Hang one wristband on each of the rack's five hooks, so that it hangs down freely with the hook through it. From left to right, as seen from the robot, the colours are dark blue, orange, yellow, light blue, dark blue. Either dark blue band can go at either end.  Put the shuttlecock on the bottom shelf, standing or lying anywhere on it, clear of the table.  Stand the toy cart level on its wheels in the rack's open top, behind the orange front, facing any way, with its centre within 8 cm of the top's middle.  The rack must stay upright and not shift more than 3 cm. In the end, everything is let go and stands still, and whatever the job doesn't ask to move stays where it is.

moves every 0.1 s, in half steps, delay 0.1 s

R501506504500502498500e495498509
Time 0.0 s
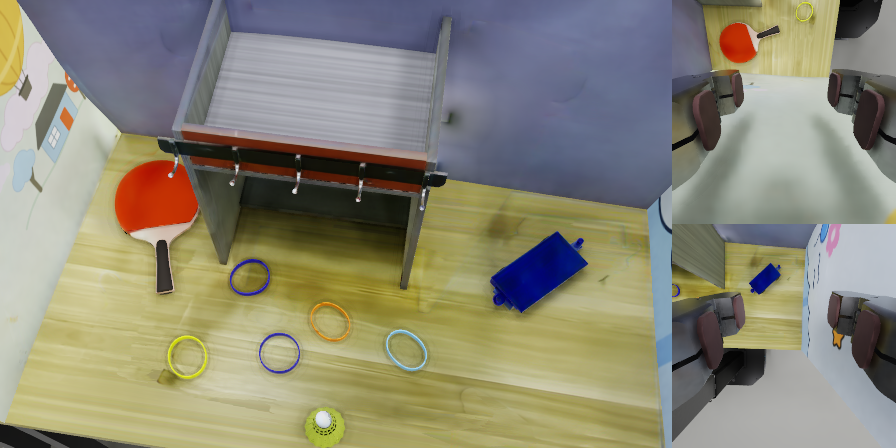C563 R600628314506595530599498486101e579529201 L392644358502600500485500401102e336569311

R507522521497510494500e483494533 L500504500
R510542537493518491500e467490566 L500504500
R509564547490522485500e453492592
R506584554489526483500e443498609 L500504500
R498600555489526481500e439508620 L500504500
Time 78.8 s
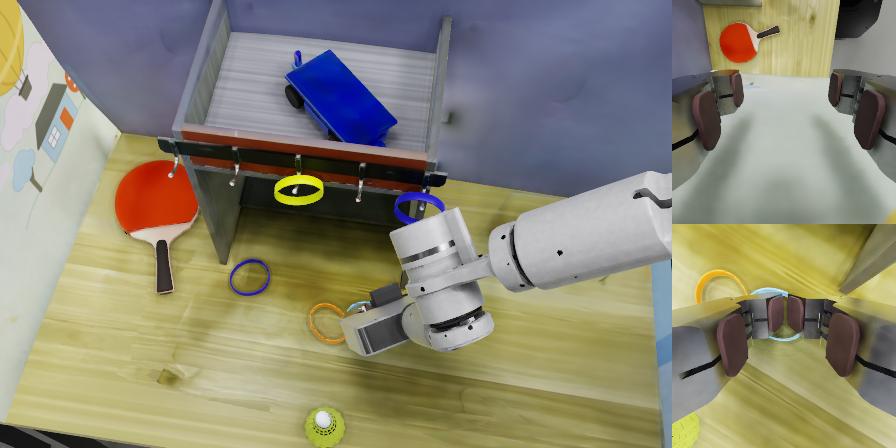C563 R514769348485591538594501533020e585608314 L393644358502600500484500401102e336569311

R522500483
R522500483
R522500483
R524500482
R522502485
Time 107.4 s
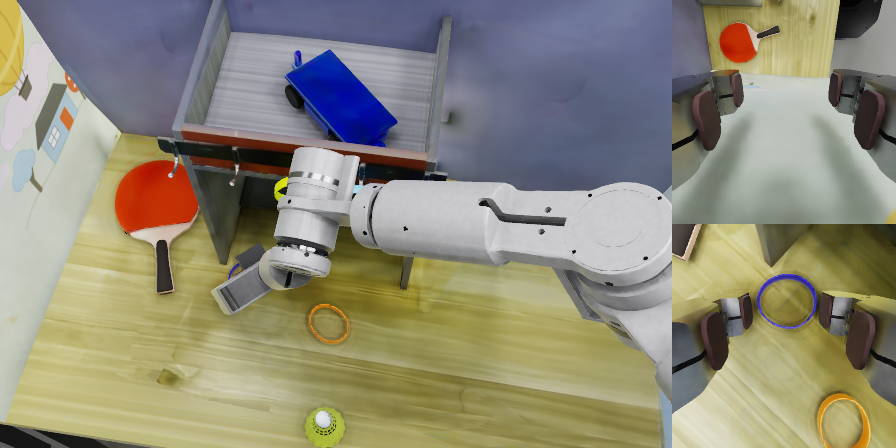C563 R463768362477591534584501554086e556624309 L393644358502600500484500401102e336569311

hold
hold
R500500500500500500505
hold
hold
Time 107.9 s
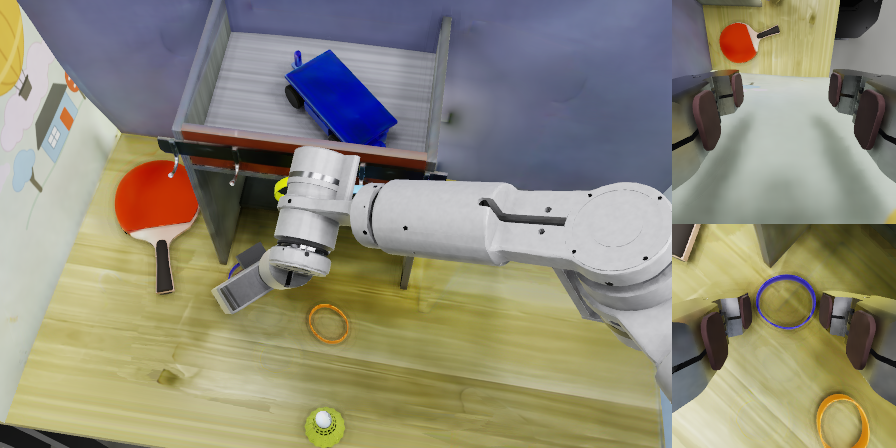C563 R463768363477591534584501554084e556624309 L393644358502600500484500401102e336569311

hold
hold
hold
hold
hold
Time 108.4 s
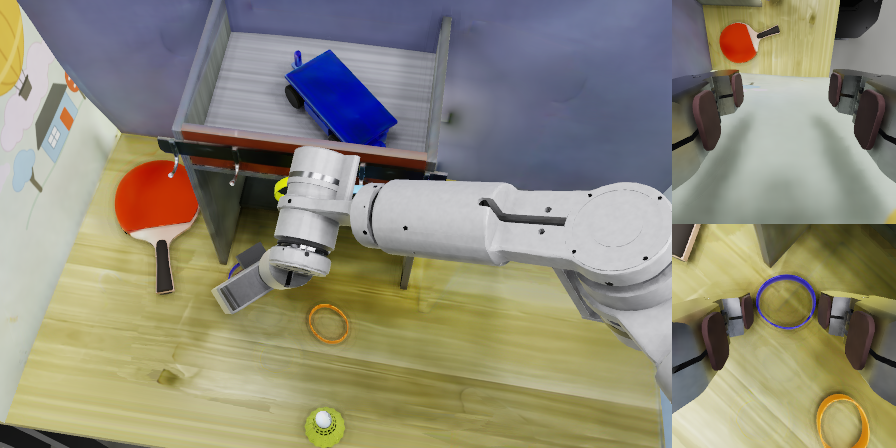C563 R463768363477591534584501554084e556624309 L393644358502600500484500401102e336569311

hold
hold
hold
hold
hold
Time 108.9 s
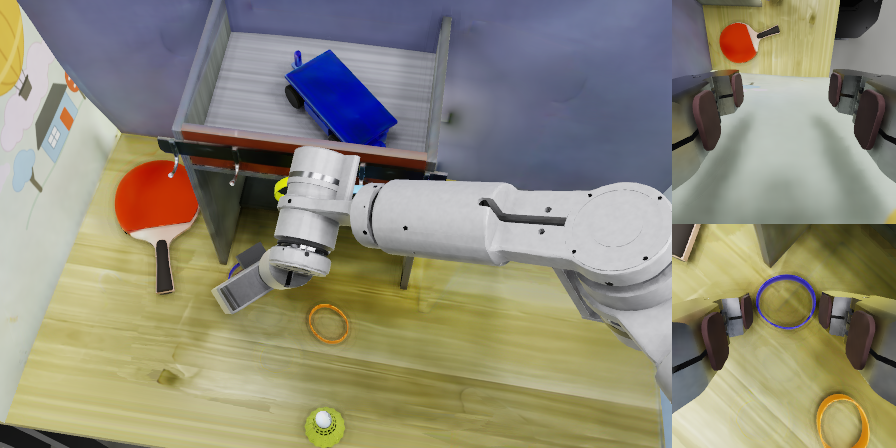C563 R463768363477591534584501554087e556624309 L393644358502600500484500401102e336569311

hold
hold
hold
hold
hold
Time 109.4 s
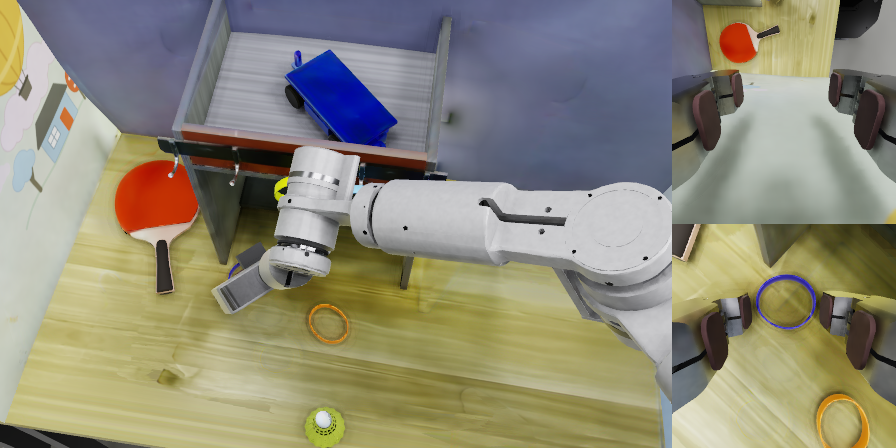C563 R463768363477591534584501554086e556624309 L393644358502600500484500401102e336569311

hold
hold
hold
hold
hold
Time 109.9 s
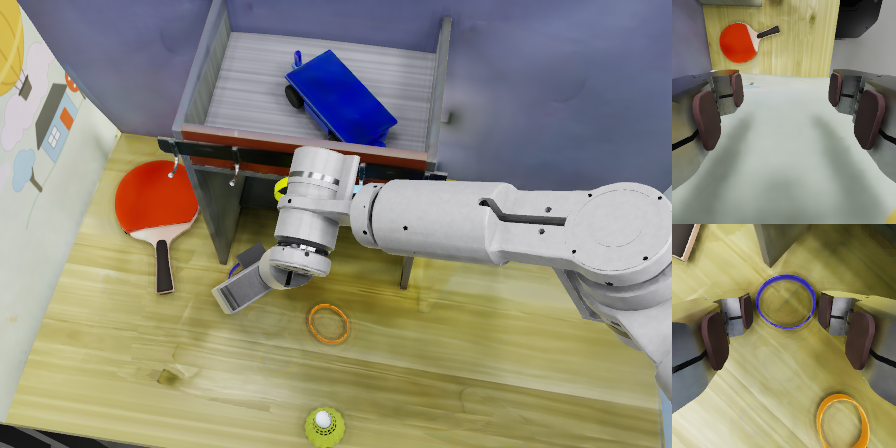C563 R463768363477591534584501554083e556624309 L393644358502600500484500401102e336569311

hold
hold
hold
hold
hold
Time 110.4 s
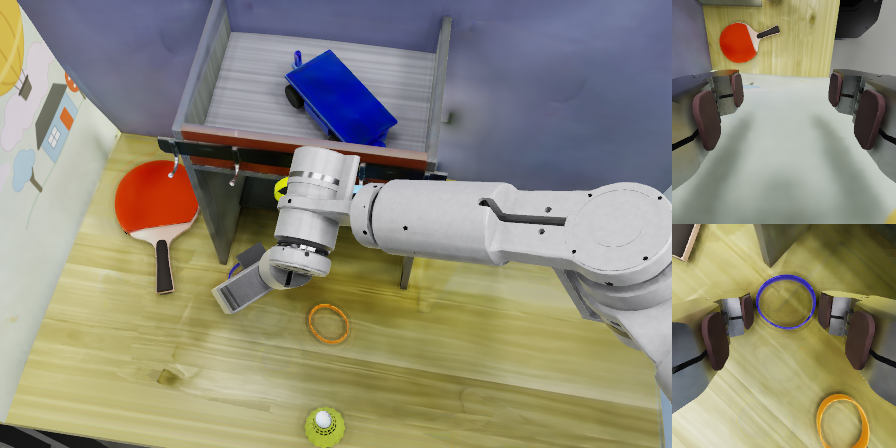C563 R463768363477591534584501554085e556624309 L393644358502600500484500401102e336569311

hold
hold
hold
R498500502
R498500502
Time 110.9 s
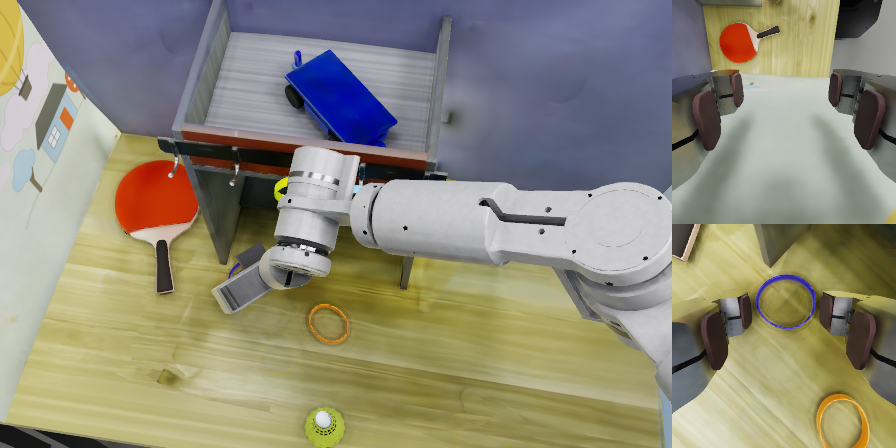C563 R463768363477591534584501554086e556624309 L393644358502600500484500401102e336569311

R496500503
R497502505
R497502505
hold
hold
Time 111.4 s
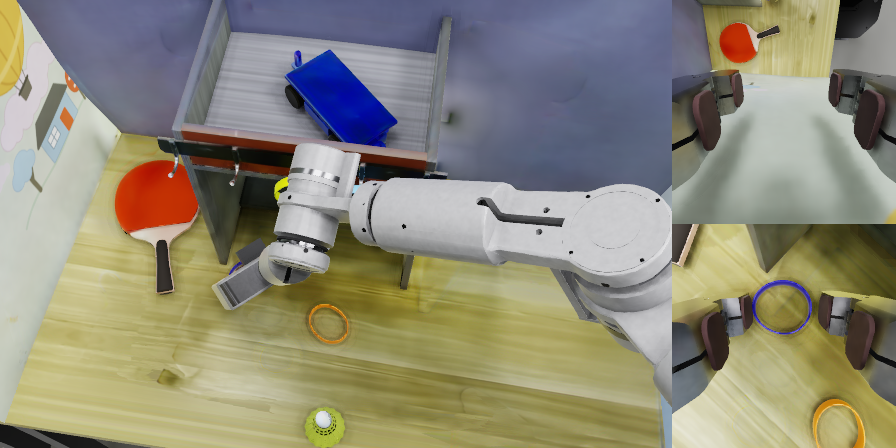C563 R463768365477591535584501554083e556625309 L393644358502600500484500401102e336569311

R498502500
R498502500500500500494
R500502502500500500492
R500502502500500500494
R500500500500500500491
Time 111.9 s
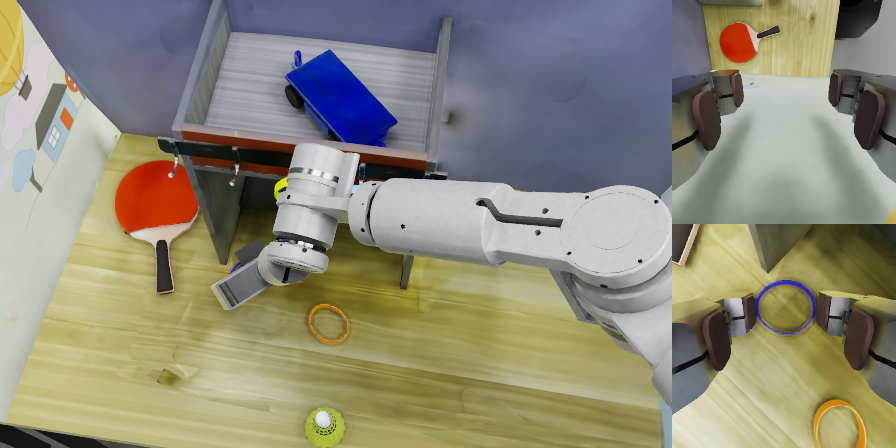C563 R463769365477591534584501554074e555625309 L393644358502600500484500401102e336569311

hold
hold
R500500500500500500505
hold
hold
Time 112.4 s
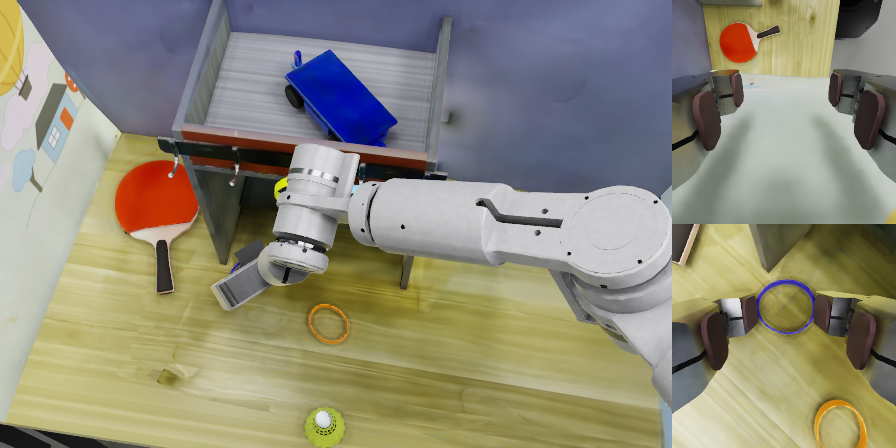C563 R463769364477591534584501554067e555625309 L393644358502600500484500401102e336569311

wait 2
R500502500500500500492
R500500500500500500492
hold
R500500500500500500505
hold
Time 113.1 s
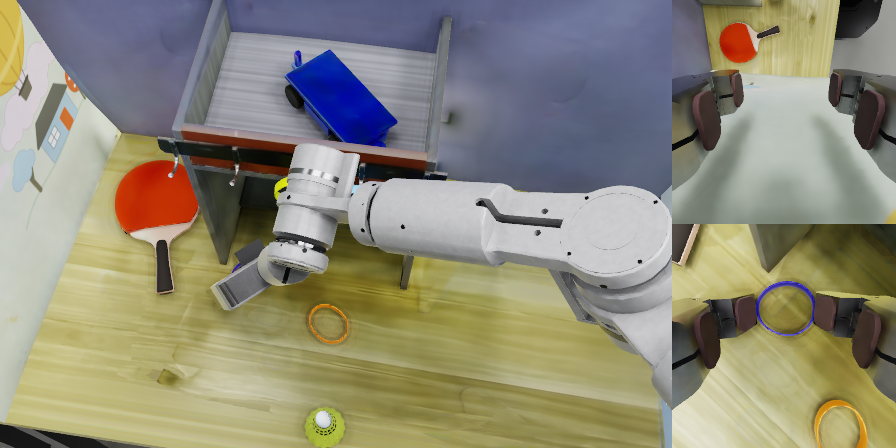C563 R462769364477591534584501554058e555625309 L393644358502600500484500401102e336569311

hold
R500500500500500500505
hold
hold
hold
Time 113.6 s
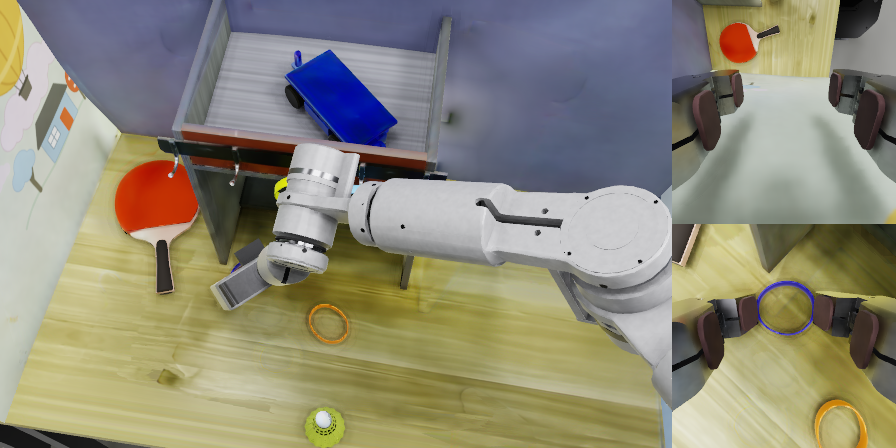C563 R462769364477591534584501554058e555625309 L393644358502600500484500401102e336569311

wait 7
R500500500500500500522
R500500500500500500522
R500500502500500500507
R499500504
R497500505
R496502503
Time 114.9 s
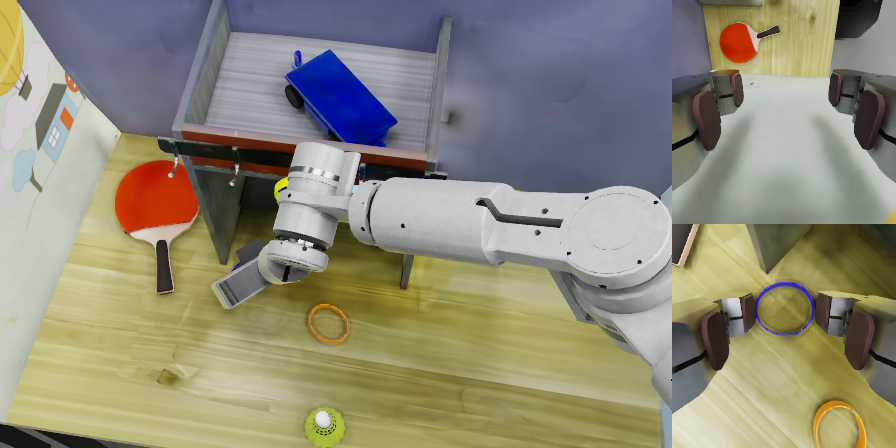C563 R462769365477591534584501554079e555625309 L393644358502600500484500401102e336569311

R496502503
R500500500
R500500500
R504498497
R510496488
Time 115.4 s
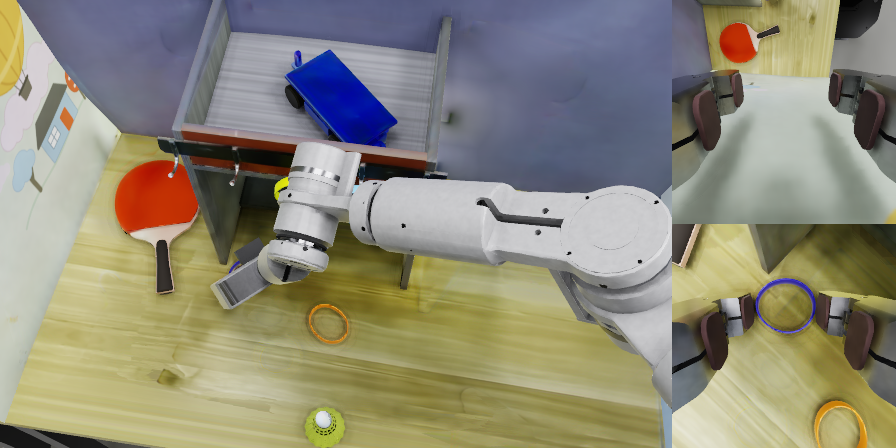C563 R462768364477591534584501554077e555625309 L393644358502600500484500401102e336569311

R507496491e504490501
hold
hold
hold
hold
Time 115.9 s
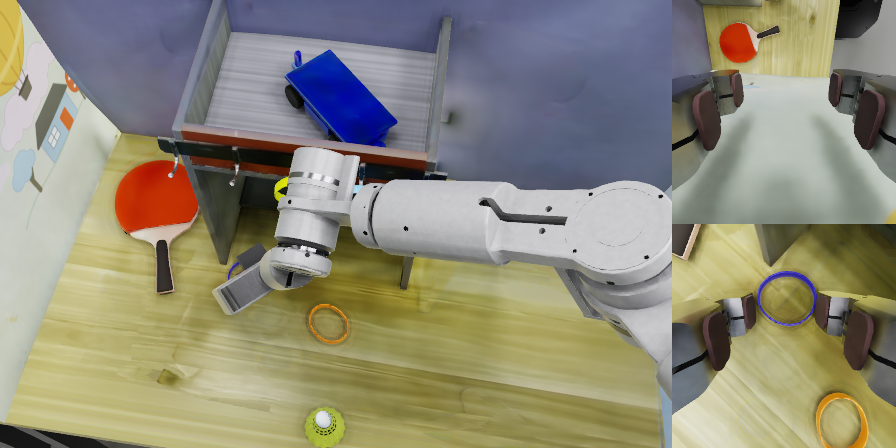C563 R463768362477591534584501554077e556624310 L393644358502600500484500401102e336569311

hold
hold
hold
hold
hold
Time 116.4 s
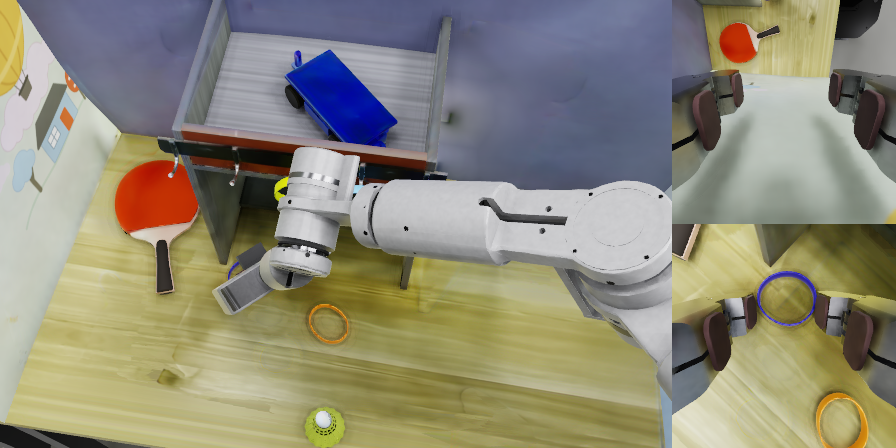C563 R463768362477591534584501554078e556624310 L393644358502600500484500401102e336569311

hold
hold
hold
hold
hold
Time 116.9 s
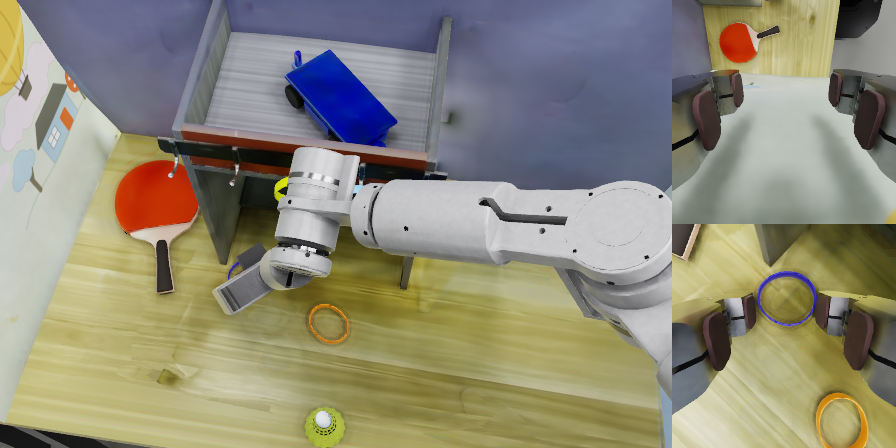C563 R463768362477591534584501554080e556624310 L393644358502600500484500401102e336569311

hold
hold
hold
hold
hold
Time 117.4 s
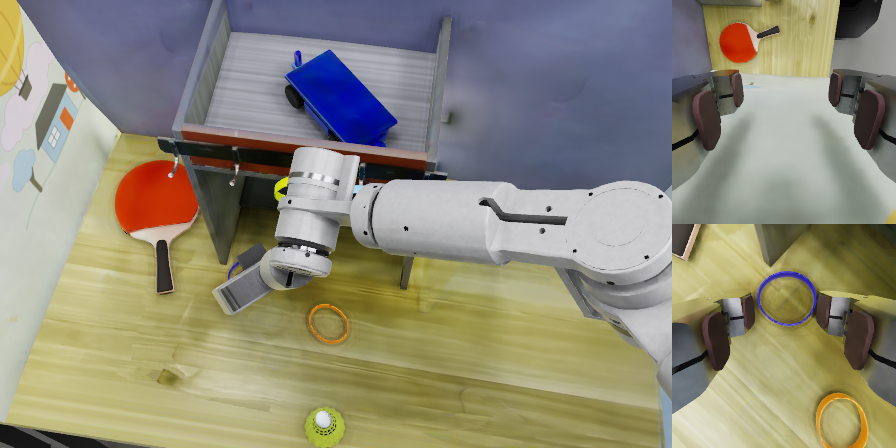C563 R463768362477591534584501554079e556624310 L393644358502600500484500401102e336569311

hold
hold
hold
hold
hold
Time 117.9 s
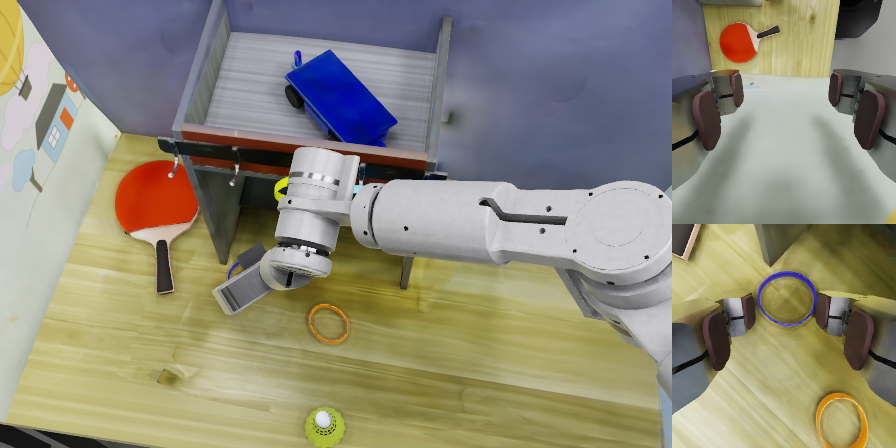C563 R463768362477591534584501554076e556624310 L393644358502600500484500401102e336569311

hold
hold
hold
hold
hold
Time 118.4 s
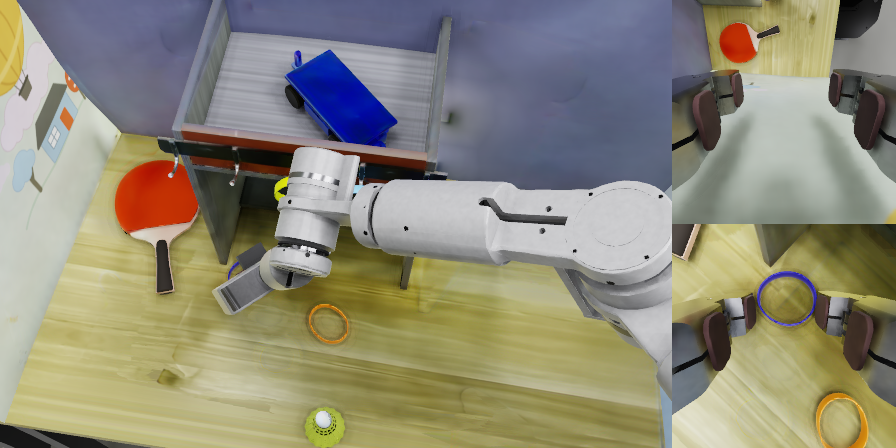C563 R463768362477591534584501554077e556624310 L393644358502600500484500401102e336569311

hold
hold
hold
hold
hold
